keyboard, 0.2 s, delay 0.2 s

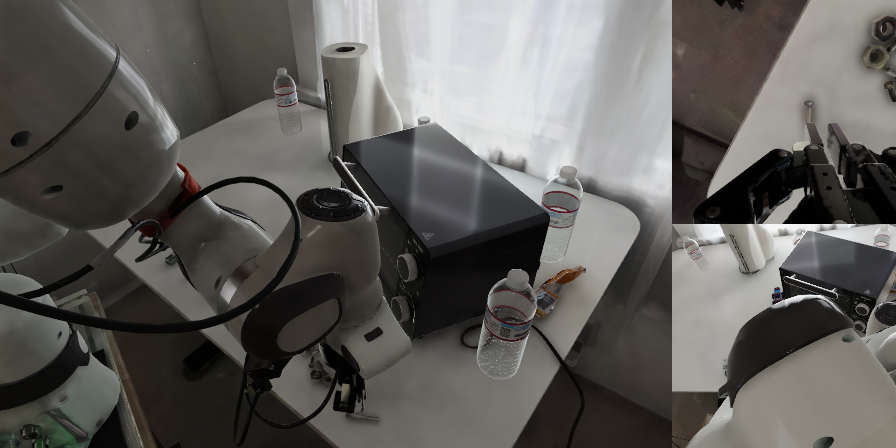R -22 603 357, 1 100 -1, 21 1 98, 13. Camera 647, -5 62 78, 100 9 0

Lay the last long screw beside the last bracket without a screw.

> f1 x1
